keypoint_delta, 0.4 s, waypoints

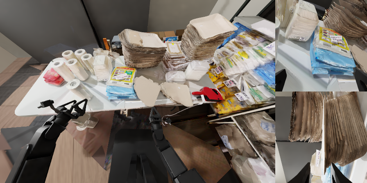R 117 545 172, -8 -1 100, -1 100 1, 29. L -327 410 172, 22 27 94, 91 -40 -10, 99. Base. Camera 652, 1 86 51, 100 -1 0

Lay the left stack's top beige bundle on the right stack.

R500505511499495500501504500 L500500500504498499496502500 B500500500
